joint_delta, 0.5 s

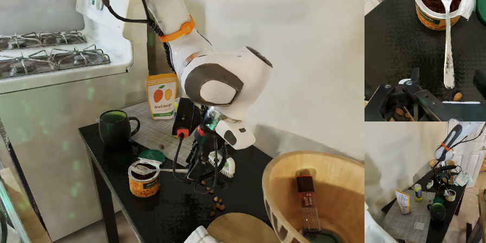R joints -15 21 -4 -127 15 130 19, 449 -115 71, -24 27 -93, 76 65 -1, 74. Camera 99 -434 524, 60 60 -53, 73 -69 4

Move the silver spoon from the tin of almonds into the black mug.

R501494505483503523494429
